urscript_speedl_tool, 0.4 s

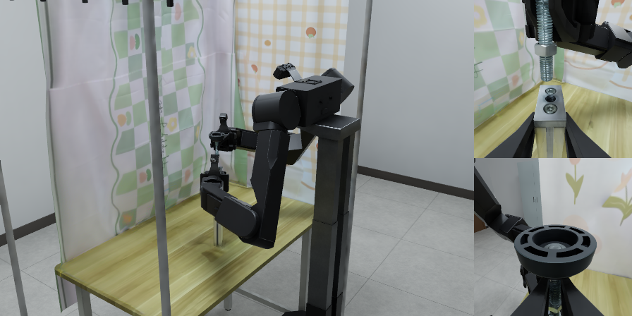R -74 579 1704, -26 -1 -97, -97 0 26, 11. L -73 680 1682, 7 6 100, 100 1 -8, 30. Camera 979, 0 34 94, 100 0 0

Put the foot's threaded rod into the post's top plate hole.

speedl(in_tool([0.001, 0.000, 0.000, 0.01, 0.00, -0.01]), a=5) # right
rq_move(255) # right
speedl(in_tool([-0.001, 0.000, 0.000, 0.00, 0.00, 0.00]), a=5) # left
rq_move(128) # left
